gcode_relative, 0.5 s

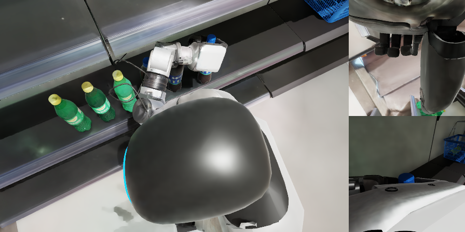R -84 -462 230, -44 -86 -26, -89 45 2, 29, tips -44 81 193, -45 124 200, -40 77 130, -64 82 125, -80 90 121. L 310 195 156, 84 -52 -15, 54 81 24, 104, tips 6 43 197, 11 170 209, 21 89 128, 40 92 130, 61 100 128. Camera 114 28 785, -6 -38 -92, -99 14 0

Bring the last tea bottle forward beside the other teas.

T1 G91 G1 X11.0 Y5.1 Z-2.8 A-0.4 B0.6 C-8.6 S10.0
